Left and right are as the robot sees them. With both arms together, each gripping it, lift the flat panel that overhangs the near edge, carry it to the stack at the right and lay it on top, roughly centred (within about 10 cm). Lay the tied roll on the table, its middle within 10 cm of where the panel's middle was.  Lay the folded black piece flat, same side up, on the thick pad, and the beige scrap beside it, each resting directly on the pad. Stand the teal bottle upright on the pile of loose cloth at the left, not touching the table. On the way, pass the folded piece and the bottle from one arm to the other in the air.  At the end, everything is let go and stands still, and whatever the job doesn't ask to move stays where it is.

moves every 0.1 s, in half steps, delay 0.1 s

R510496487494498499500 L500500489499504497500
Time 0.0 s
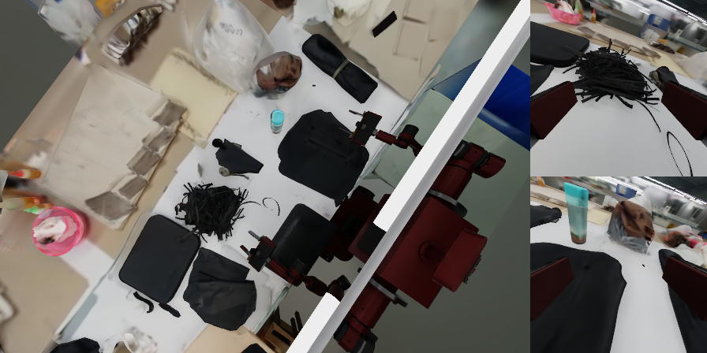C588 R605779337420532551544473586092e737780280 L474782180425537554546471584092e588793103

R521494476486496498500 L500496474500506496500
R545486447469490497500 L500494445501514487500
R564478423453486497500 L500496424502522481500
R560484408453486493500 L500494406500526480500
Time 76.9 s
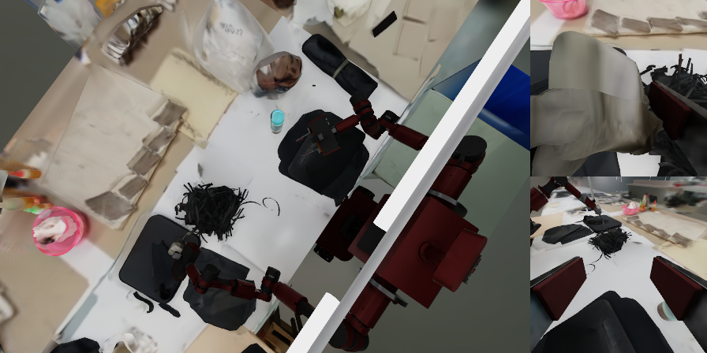C588 R540742292418543462457500591066e645775321 L385780170437567538551500586062e501761123

L466554507494500508500
L462550516493500510500
L463548519491500511500
L463546519491502511500
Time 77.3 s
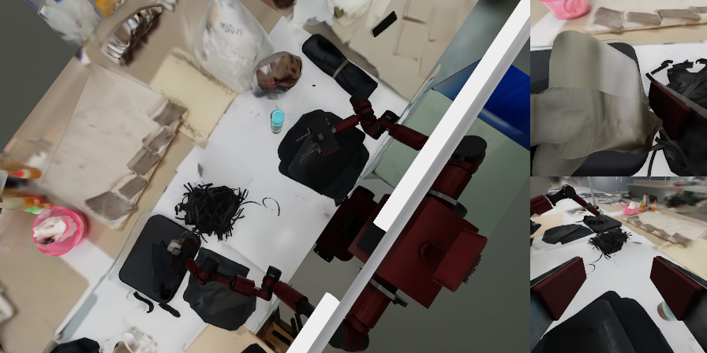C588 R540742292418543462457500591066e645775321 L378792171432565535551507586062e502762124

L465546520492502509500
L465544520494500508500
L469536517495500507500
L475534513
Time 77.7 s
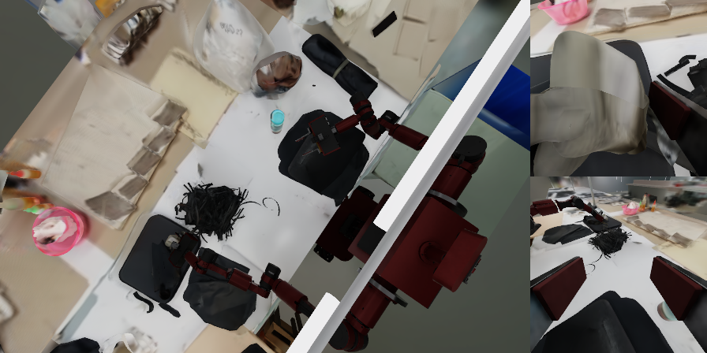C588 R540742292418543462457500591066e645775321 L369801176427561532551516585062e499757129

L480526511
L485524509
L491518505
L497514503
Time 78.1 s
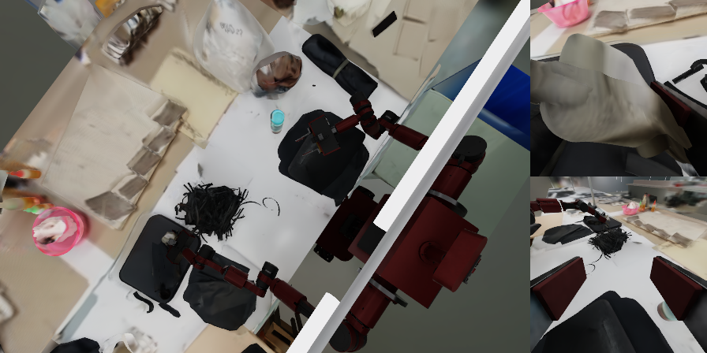C588 R540742292418543462457500591066e645775321 L365804178426559532550516585062e495752133

L501512498
L503510497
L508518492494504499505e503508493
L504510495
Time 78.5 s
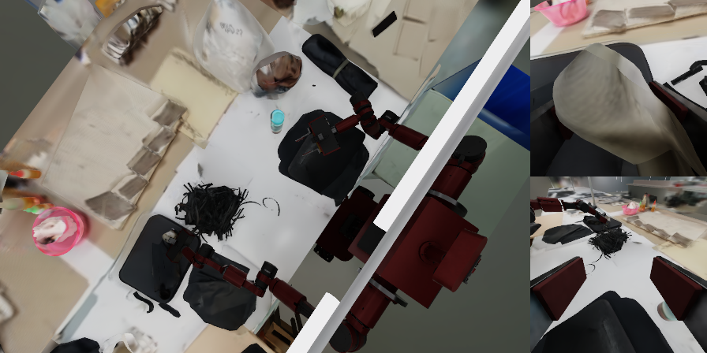C588 R540742292418543462457500591066e645775321 L366808178428562532551517584057e495751134

L501502498500500500505
hold
L500500500500500500505
hold
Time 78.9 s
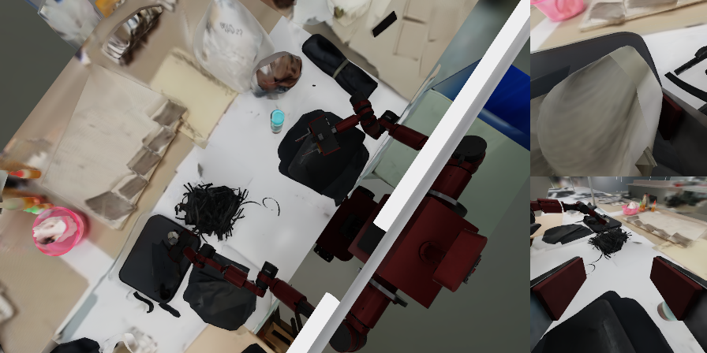C588 R540742292418543462457500591066e645775321 L367808178428562531551517584053e495752133

hold
hold
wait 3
L500502500503498499500
L500504500
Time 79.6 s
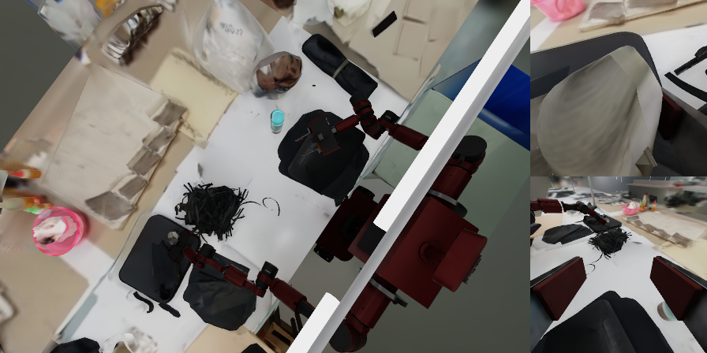C588 R540742292418543462457500591066e645775321 L366808178428561532551516584053e495751133

L499508502511498496500
L499512502518498495500
L498510499519498495500
L500512500518498495500
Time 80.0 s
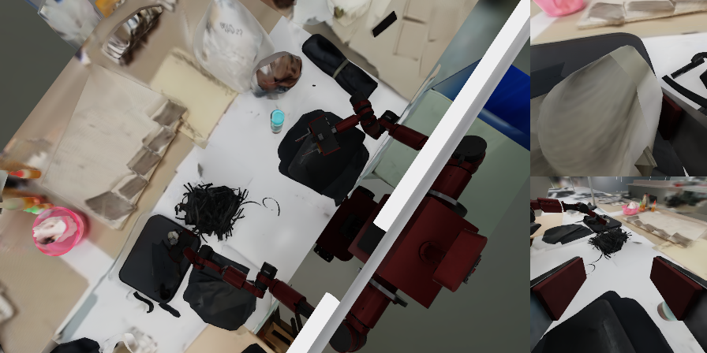C588 R540742292418543462457500591066e645775321 L366809179429560537550506586053e494750132

L500508500512498497500
L500504500508498497505
hold
hold
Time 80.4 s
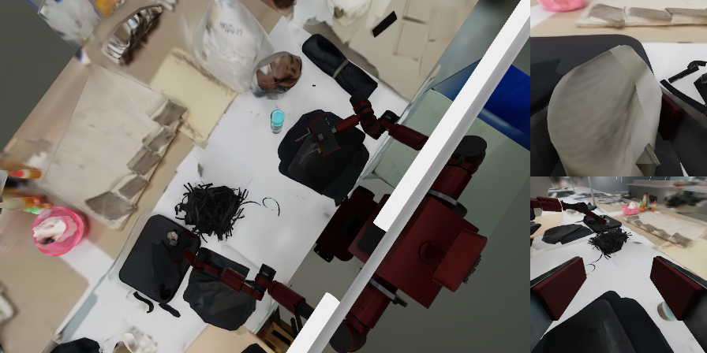C588 R540742292418543462457500591066e645775321 L366810179430558540549500587053e493749131

hold
hold
L500502500500500500525
L500500500500500500525
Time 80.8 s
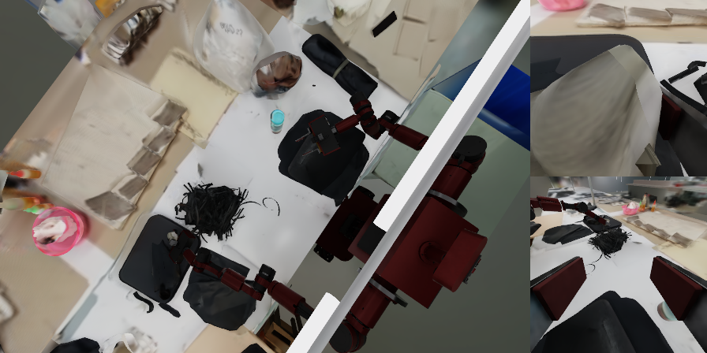C588 R540742292418543462457500591066e645775321 L366811179430559540549500587070e493748131

L500500500500500500508
hold
hold
hold
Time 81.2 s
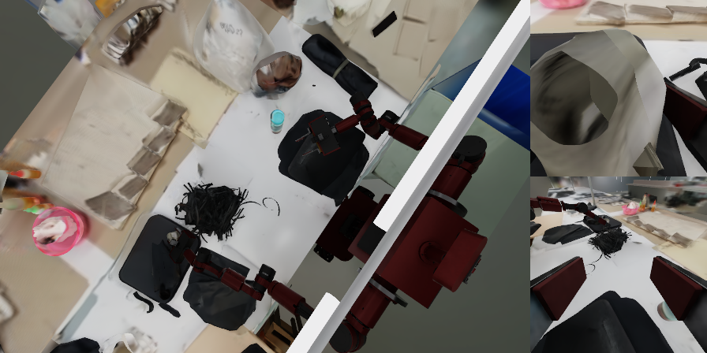C588 R540742292418543462457500591066e646775321 L366811178430559540549500587078e493749131

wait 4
R500506504499506502500 L505494498
R500512511499510502500 L511488494
R502526520500522504505 L524478484500500500505
R503536528501532507505 L533468479500500500505
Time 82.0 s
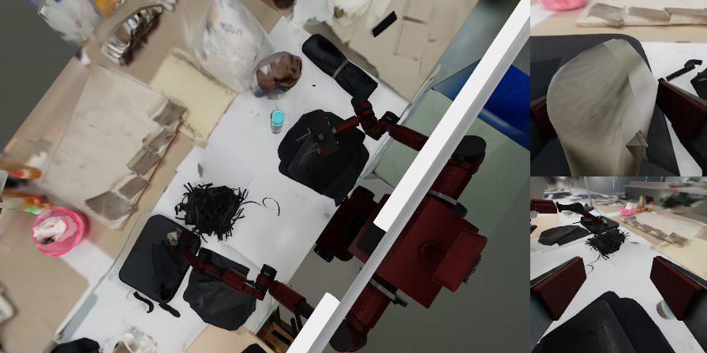C588 R540744294415541466463500593067e648777319 L368808178430559540550499587080e495753129

R504544530499536506506 L539466476498500499506
R503546532499538506500 L540462478
R503546532501538507505 L546450481
R504544530501536507500 L552436481
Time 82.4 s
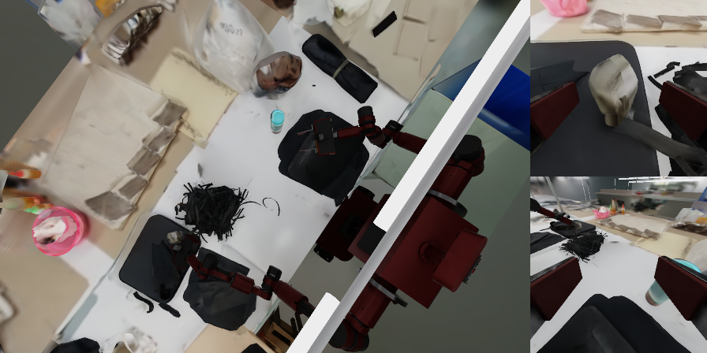C588 R540753302407536494493498600077e660786307 L377798174430559540550499587087e504764122

R503544532499536508506 L565434487502506501500
R503544532499536508505 L573436493503512503500
R504544530501538507505 L593450501507524505500
R505544528501538507500 L609464510509536508500
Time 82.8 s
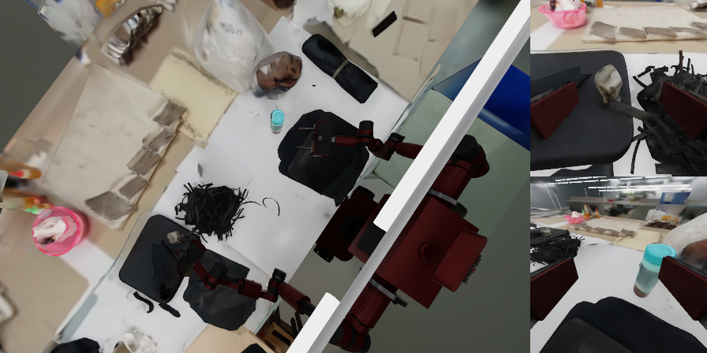C588 R541761309406531517517498598084e667792293 L390785172432557546556499583087e511770115

R502548529499534506505 L616476514511544509500
R498550530499530506500 L620480515511548509500e542510389
R494554530501526507500 L622482520512546507500
R491558531503522508500 L621484527514544508500
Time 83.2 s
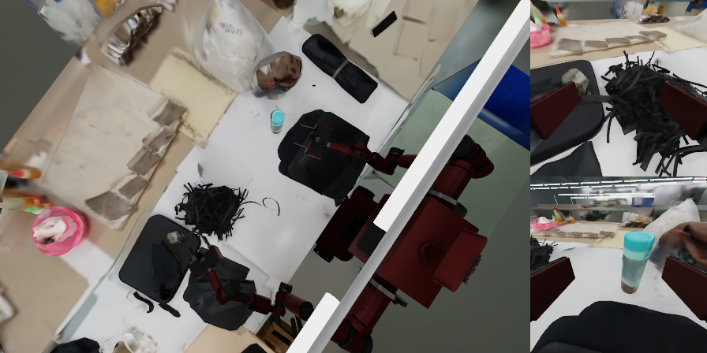C588 R540772316412524542543499590090e671794273 L418778176450546573582498557087e520775095

R486566533503518508500 L619488537513542506500
R481572533504514506500 L615492541511540505500
R483564530502510505500 L612498553511538505500
R484556526502508505500 L609502561510534502500
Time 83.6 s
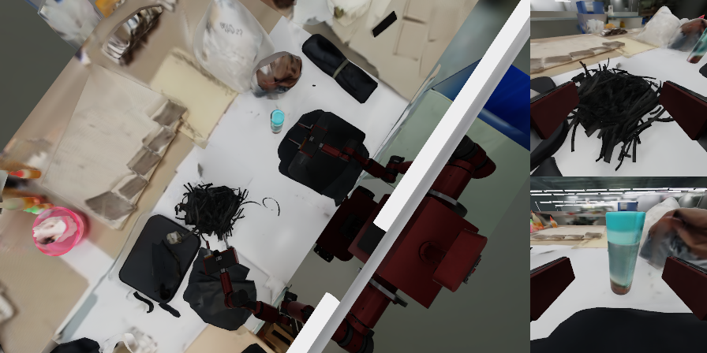C588 R537784323416519551552500585090e672793264 L439776184470537588594499533087e526776086

R490536518503506503500 L603504569509530500500
R493522510 L597508573509528500500
R496510505 L597510577509526500505
Re495498491 L601510579507526499500
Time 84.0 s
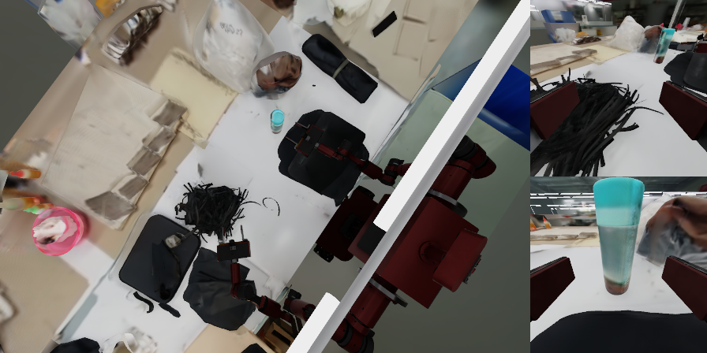C588 R535792326418517554555500584090e670792261 L460777198490531594599498511088e530779088

Re498498490 L603510580507528499500
L600510581509528500500
L600508581509528500500
L602508581507528499500
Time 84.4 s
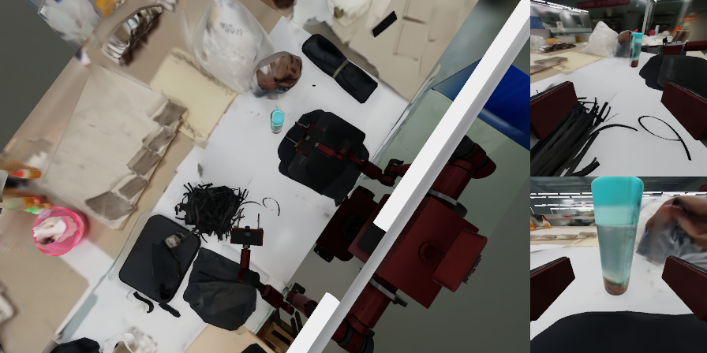C588 R535791326418517554555500584090e670792260 L482779215510526596600498491091e532783096

L598508580507528499500
L595508576509526500500
L587508571509524500500
L579506563507522499500
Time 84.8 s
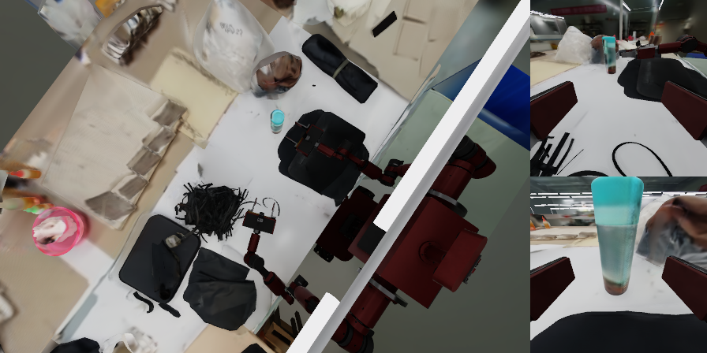C588 R535791326418517554555500584090e670792260 L503781232529520594596499471091e534786107

L553502543504514500500
L532502527503508499500
L514502513
L505500504
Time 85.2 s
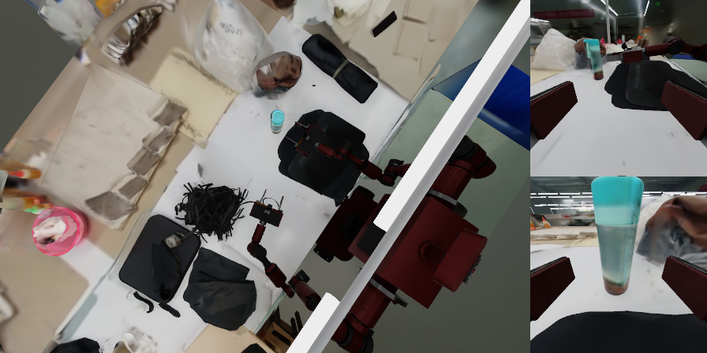C588 R535791326418517554555500584090e670792260 L513782240537517591593499462091e534787114

hold
hold
R496502505500496500500
R491504511500490500500
R480508526502478501500
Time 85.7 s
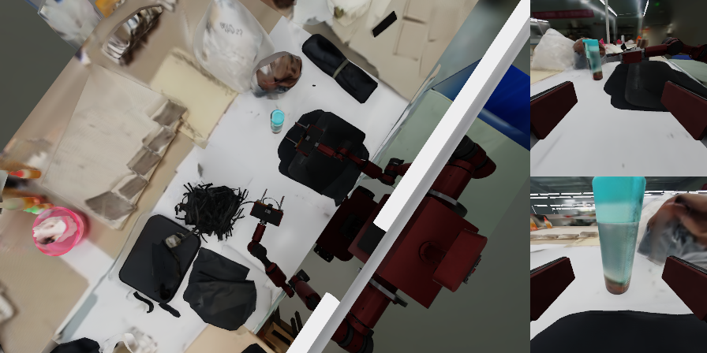C588 R535792327416517552553500585090e671792266 L513782240538517591592499462091e534787115

R471514536502466501500
R467516547503466499500
R462514547501470498500
R449510537500484500500
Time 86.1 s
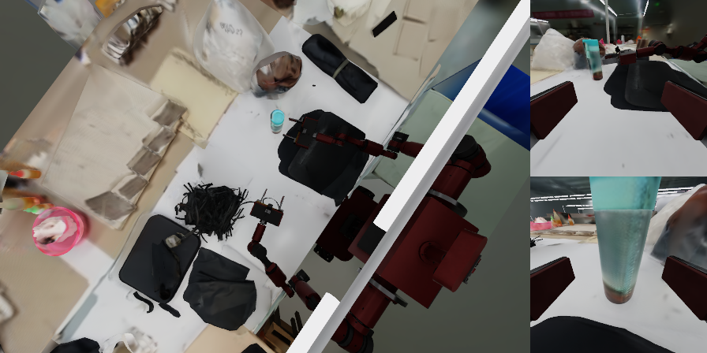C588 R528796332407517532532500595090e674792299 L513782240538517591592499462091e534787115

R443510532
R443508515
R451506513
R466502509
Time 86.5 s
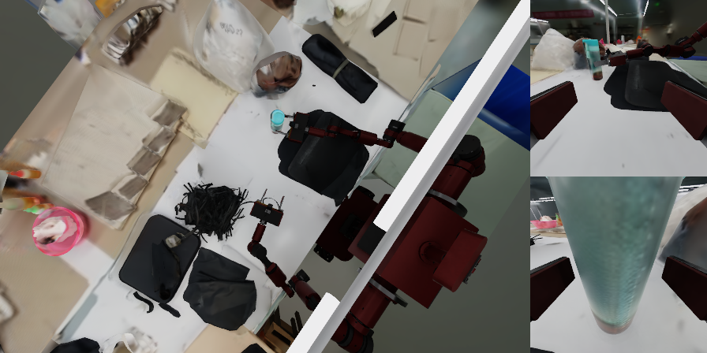C588 R516798339406517528528500596090e666787312 L513782240538517591592499462091e534787115

R479502504
R490502502500498500460
R497500501500498500460
R500498500500500500460
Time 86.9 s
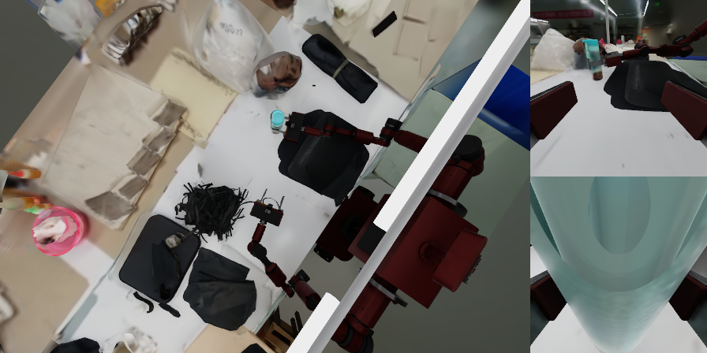C588 R513799339405517527528500596070e662786313 L513782240538517591592499462091e534787115

R500500500500500500460
R500500500500500500460
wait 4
R501486498 L499498502
R501470498 L501496503
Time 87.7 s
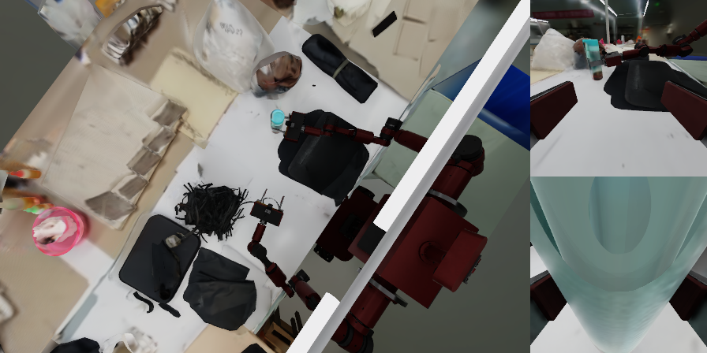C588 R513798338405518527528501596070e662785314 L513782240538517591592499462091e534787115

R502440496 L504494506
R502412496 L504492511500502500500
R503406484502496501490 L503492512
R506414472502490501490 L503492512
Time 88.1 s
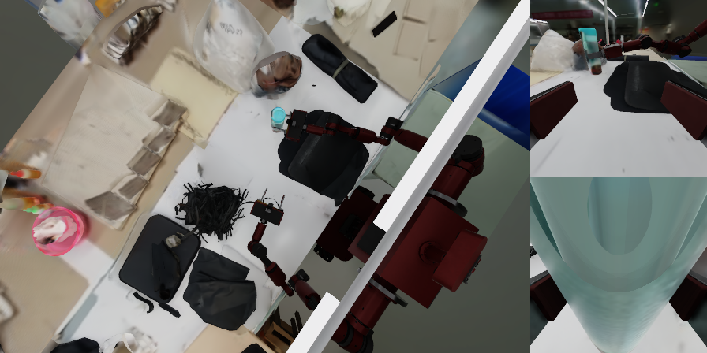C588 R514785337405518527527500596070e662784316 L514781241538517591592500461091e534786116

R511436446500478500490 L506490511500502500500
R516452424500470500490 L506490511
R521474402500460500490 L505490513499502502500
R521486387500454500490 L505492513
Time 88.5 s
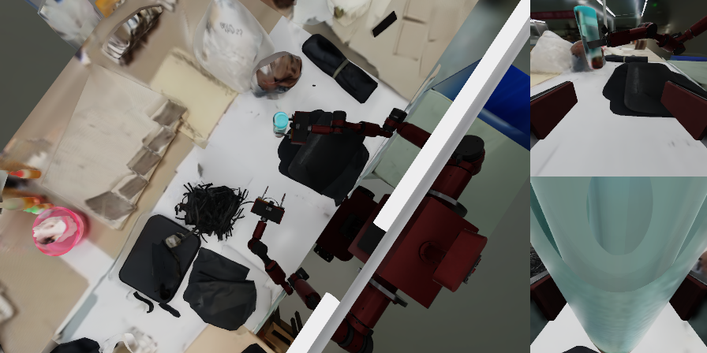C588 R516773323402518509509501600070e664779327 L515779244540517590592500460091e533786118

R524492384500452500490 L505492513500502500500
R524490380500450500490 L506490511
R524490380500448500490 L508492517
R523488381502450501490e456426555 L510496522500502500500
